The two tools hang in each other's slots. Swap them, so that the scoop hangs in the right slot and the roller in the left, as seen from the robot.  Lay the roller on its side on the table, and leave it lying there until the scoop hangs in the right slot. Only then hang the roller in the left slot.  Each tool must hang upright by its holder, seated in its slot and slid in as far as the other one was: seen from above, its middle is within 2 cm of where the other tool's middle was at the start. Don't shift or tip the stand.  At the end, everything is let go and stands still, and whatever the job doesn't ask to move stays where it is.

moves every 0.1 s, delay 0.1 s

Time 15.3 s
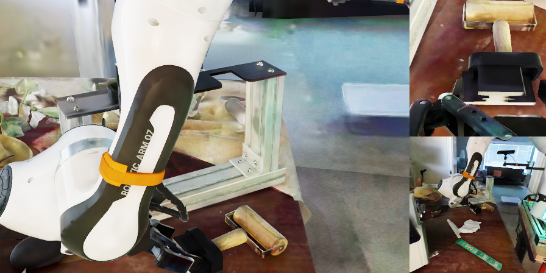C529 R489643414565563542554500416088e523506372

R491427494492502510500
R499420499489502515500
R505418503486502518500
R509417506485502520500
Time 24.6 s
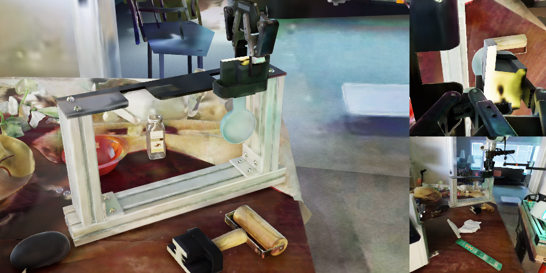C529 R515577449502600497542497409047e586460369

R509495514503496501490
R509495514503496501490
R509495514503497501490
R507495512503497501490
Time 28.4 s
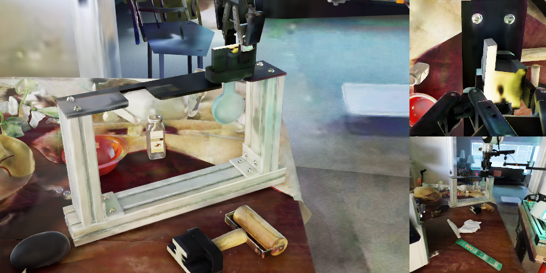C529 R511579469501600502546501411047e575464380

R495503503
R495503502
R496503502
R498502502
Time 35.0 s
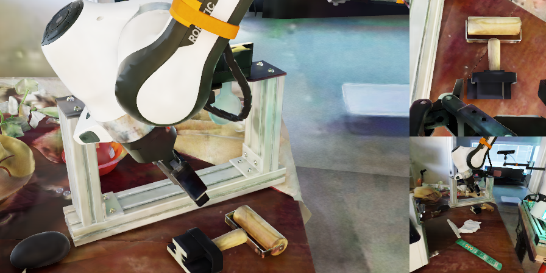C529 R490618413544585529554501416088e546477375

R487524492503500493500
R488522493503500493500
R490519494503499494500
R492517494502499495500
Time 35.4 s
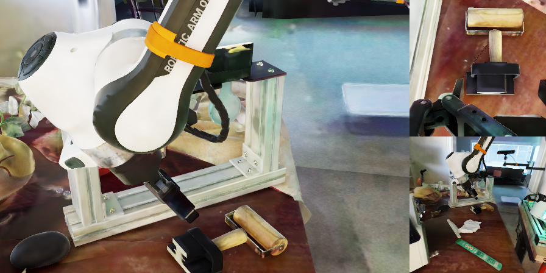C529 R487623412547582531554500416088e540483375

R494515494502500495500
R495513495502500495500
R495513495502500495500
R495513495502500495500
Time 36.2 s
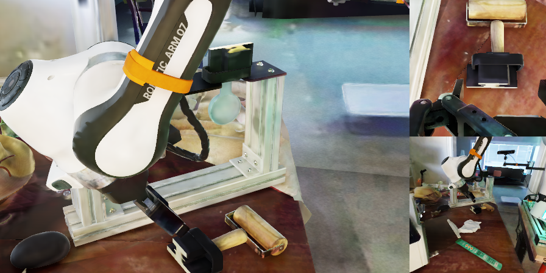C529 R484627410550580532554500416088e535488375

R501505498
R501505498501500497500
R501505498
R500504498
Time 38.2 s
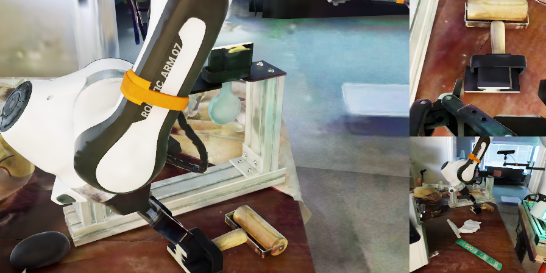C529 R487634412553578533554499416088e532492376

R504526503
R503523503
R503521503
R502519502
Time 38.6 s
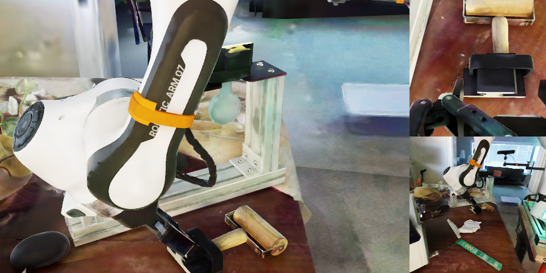C529 R489640413553578534554499416088e530495377

R502517502
R502516501
R501516502
R502516502
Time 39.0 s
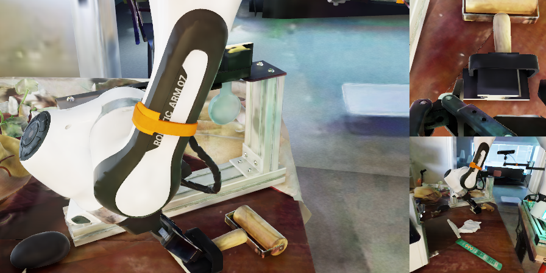C529 R490643413553577534555499416088e529497377

R501514501
R500511500
R499508500
R498507500
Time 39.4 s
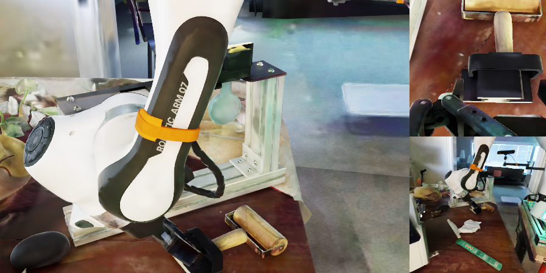C529 R491644414554577534555499416088e528498377

R498506500
R499506500
R500504500
R501503500
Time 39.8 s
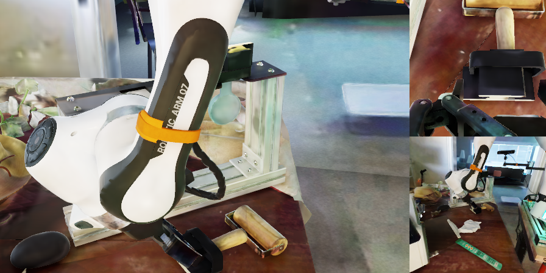C529 R490646414552578533554499416088e528499378

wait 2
R500499498
R500499498
R500499498
R500499498
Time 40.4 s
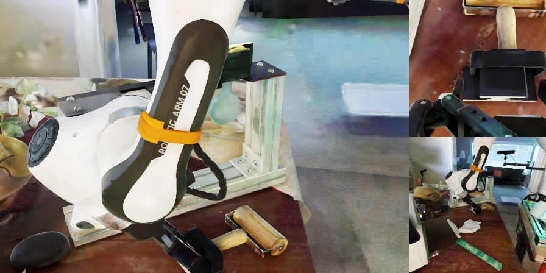C529 R490646414552579533554499416088e528499378

hold
hold
hold
hold
R501499500500500500460
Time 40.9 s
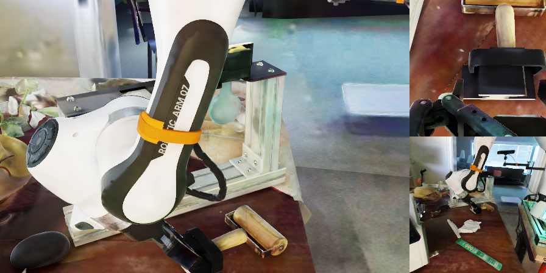C529 R490646413552579533554499416088e528499378

R501499500500500500460
R501499500500500500460
R500499500500500500460
R500498500500500500460
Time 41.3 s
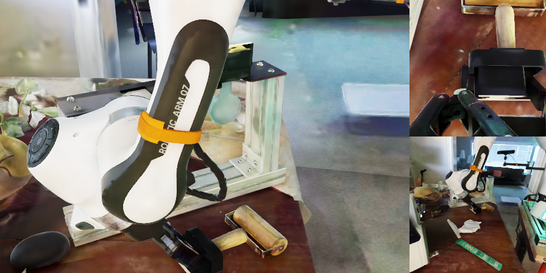C529 R490646413552579533554499416055e528499378

R500498500500500500460
R500498500500500500460
R500498500500500500460
hold
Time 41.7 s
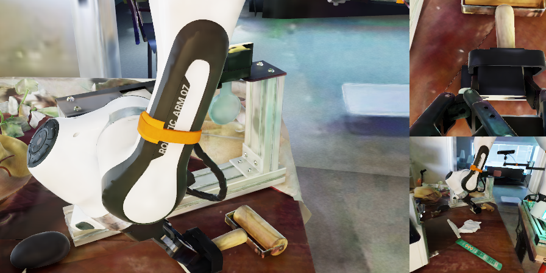C529 R490646413552579533554499416055e528498378

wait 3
R502485497
R504471494
R504458494
R505450496500501500490
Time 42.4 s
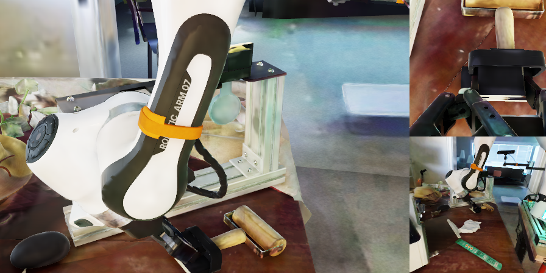C529 R489642413551579533555500416055e530495378

R505456498501506506490
R505466499502511512490
R505473500503516516490
R503476501503517519490
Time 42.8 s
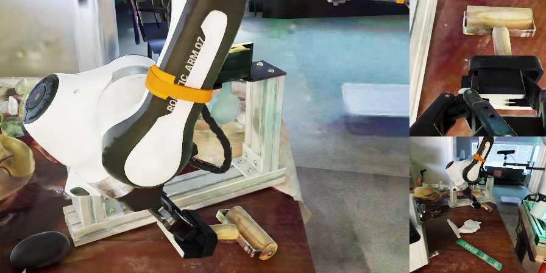C529 R489631413546583533548508413055e537486376

R502475502503518520490
R500473503503518521490
R499472503503518522490
R498471504504518522490
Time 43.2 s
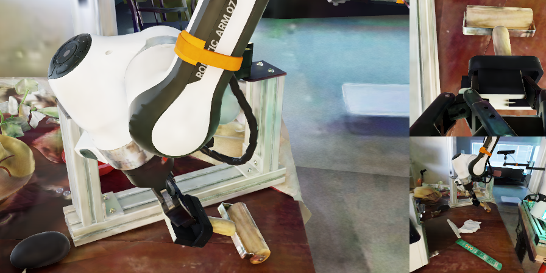C529 R488624415534589530530520407055e545478375

R498470504504518522490
R497469505504518522490
R497469507504517522490
R497468508505517522490
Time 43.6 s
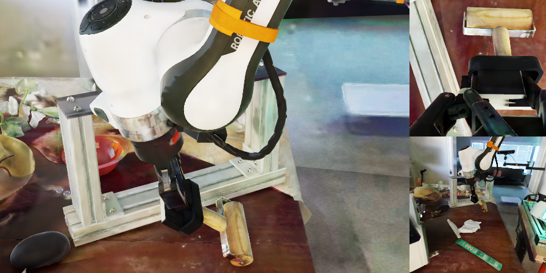C529 R486617416519594530507529405055e554471373

R496468509505517522490
R496468508506517521490
R495468508505517521490
R494467507505517522490
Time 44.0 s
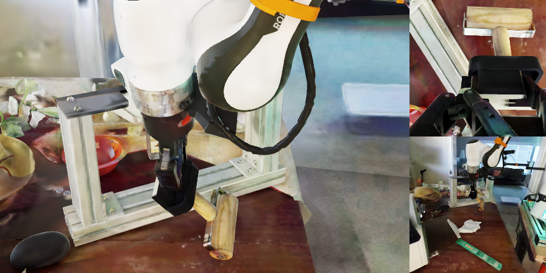C529 R485609419505594533483534407055e563467371

R493467507505516522490
R493467507505516522490
R493467507505517522490
R492467507505517522490
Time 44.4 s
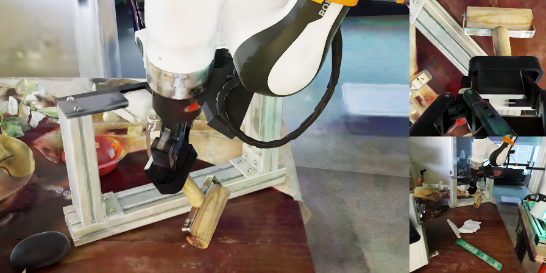C529 R484601421491591540461533414055e570463369

R492466507505517522490
R491466507505517522490
R490465508505517522490
R490465508505516522490
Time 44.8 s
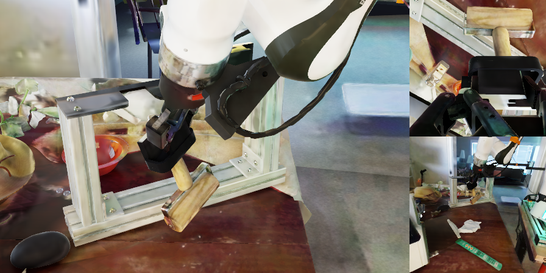C529 R483593423480585548440528425055e577461367

R490465509505516522490
R491465511505517522490
R492464512506517522490
R492464513506518522490
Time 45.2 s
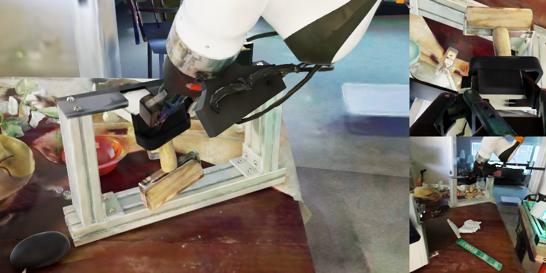C529 R481585425471578556424516437055e582460365

R491463511507518522490
R490463510507517522490
R490471506506512516490
R492479504504507509490
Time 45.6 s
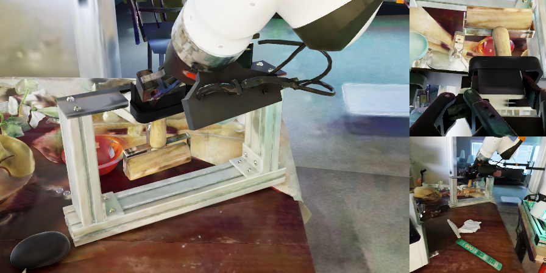C529 R480577428466568565412503452055e586459364

R493486503503503504490
R494489504502502502490
R494491503
R494491503
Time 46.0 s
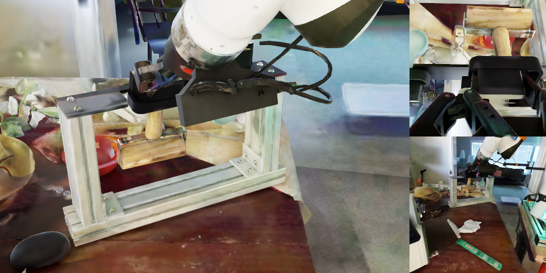C529 R480576428466566567411500454055e587459363

R494492502
R494494502
R496497502
R498499502
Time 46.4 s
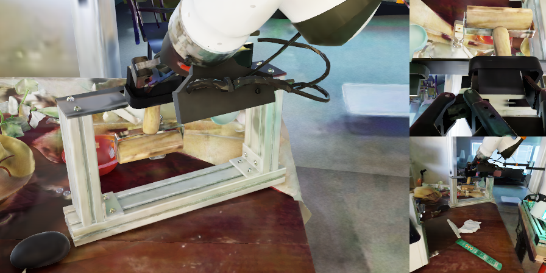C529 R479573428465565568411500454055e588459363

R499501502
R500502501
R500502501
R500502500
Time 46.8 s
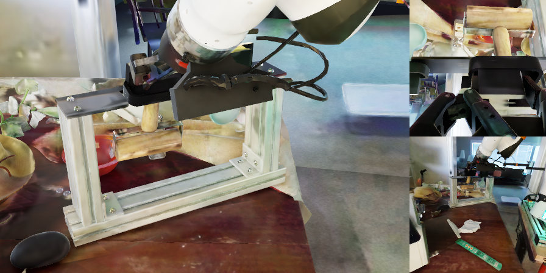C529 R479573429466565568411500455055e588459363

R499502500
R499502500
R499502500
R499502500
R499502500
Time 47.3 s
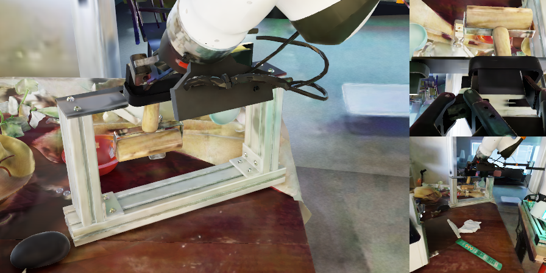C529 R479573428466565568411500455055e588459363

hold
hold
hold
hold
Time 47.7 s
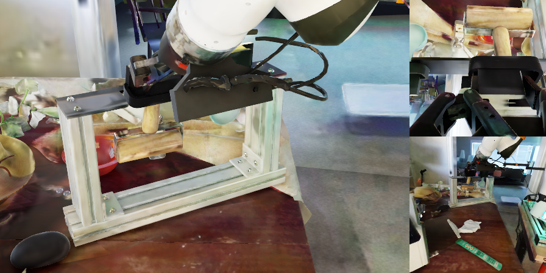C529 R478574429466565568411501455055e587459363

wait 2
R498501503495500497490
R496501505490500494490
R494501508486499492490
R492501511484499491490
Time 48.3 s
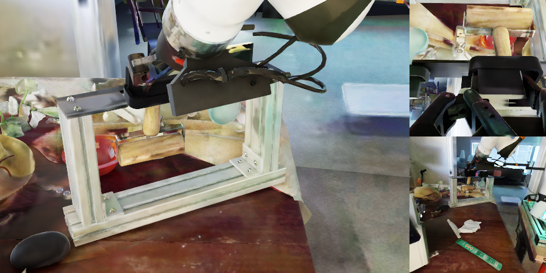C529 R478574429470572563410501456055e587459364

R492502512484499491490
R491503512485499491490
R488504515489499494490
R485504519492498496490
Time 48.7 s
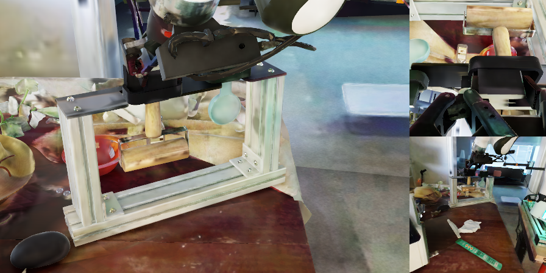C529 R477574433477584550410502456055e584460366

R483504524496499498490
R481504528
R485504521
R485504521
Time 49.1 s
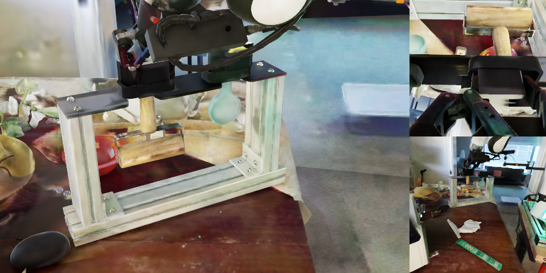C529 R473574440479586547411502455055e579461368

R487503519
R488502519
R491502516
R493505514
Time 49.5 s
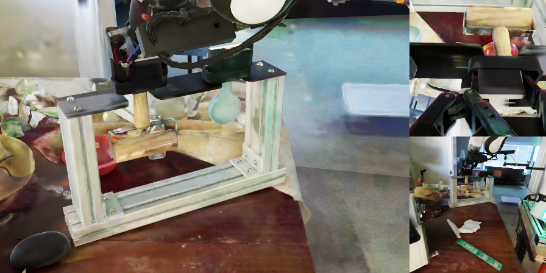C529 R470574444479586547411502455055e575462370

R495507511
R496509510
R497507508
R498508507
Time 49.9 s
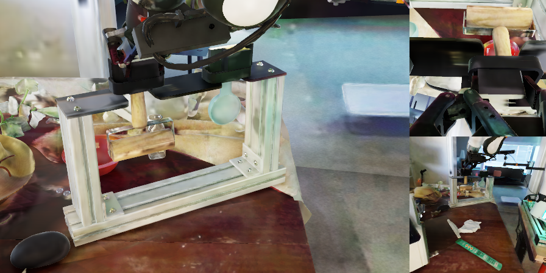C529 R469576446479586547411503455055e572463371

R499509505
R500510505
R500508505
R500506505
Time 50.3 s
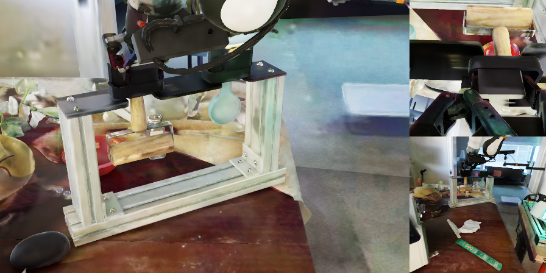C529 R468578447479586546411503455055e571463371

R500503504
R500501504
R501500504
R501500504
R501501504
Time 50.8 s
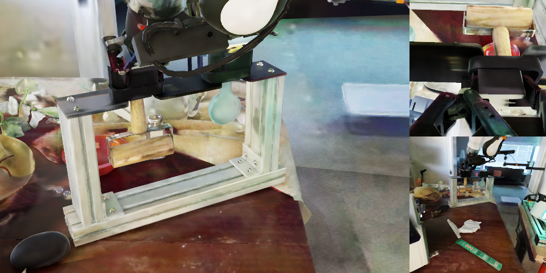C529 R468579447479586546411502454055e570464372

R500501502
hold
R499501498
R499500498
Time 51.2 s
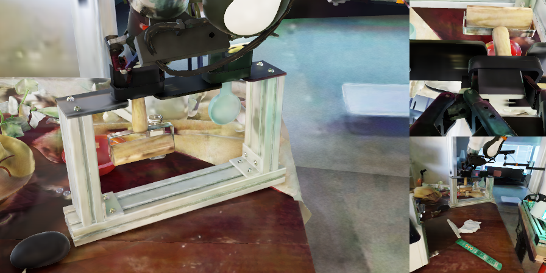C529 R469579448478586547411502455055e570464372

hold
hold
hold
hold
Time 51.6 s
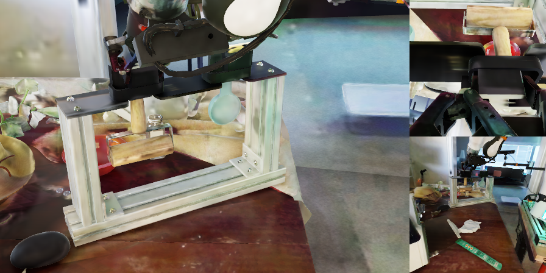C529 R468579448478586547411502455055e570464372

R501500500500500500533
R500500500500500500533
R500500499500500500533
R501500499500500500525
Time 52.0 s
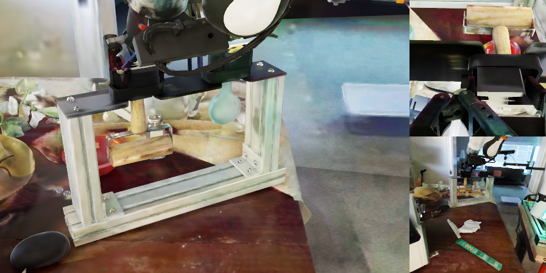C529 R468579448478585547411501455073e570464372

R502502498500500500515
R503502498500500500505
R503502498
R503502498
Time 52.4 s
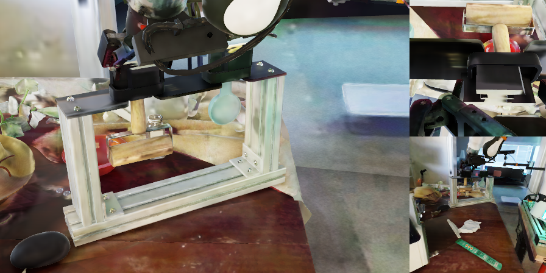C529 R468579448478585547411502455088e570464372

R503502498
R502502499
R502501499
hold
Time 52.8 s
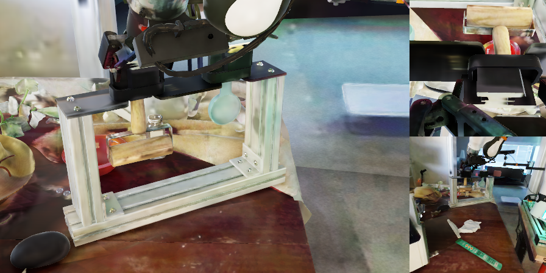C529 R468579448478585547411502455088e570464372

hold
R505479492
R510459483
R515441475
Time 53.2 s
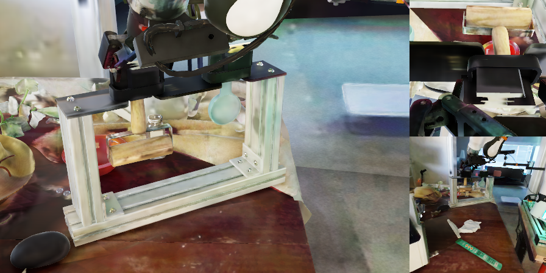C529 R468577447477585547411501455088e573463371

R520431467
R519448471
R516470478498499497500
R513491486498499497500
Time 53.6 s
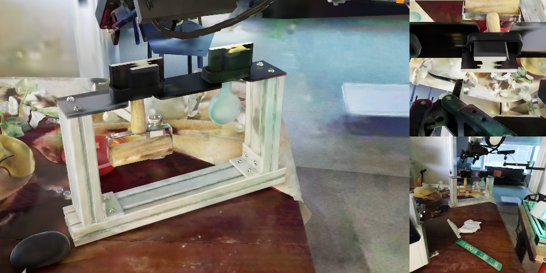C529 R471559441475584549410499456088e584460366

R509502492498499496500
R505505494498499496500
R503503495498499496500
R501501496499499497500
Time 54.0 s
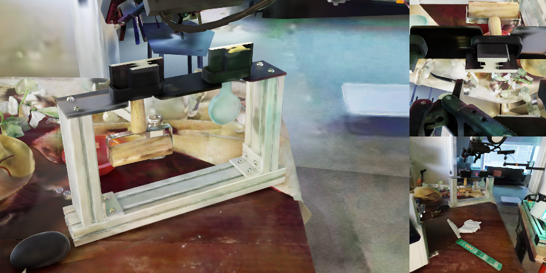C529 R473560440477585547411501455088e587459365

R500499497
R499498499
R499497501
R499497502
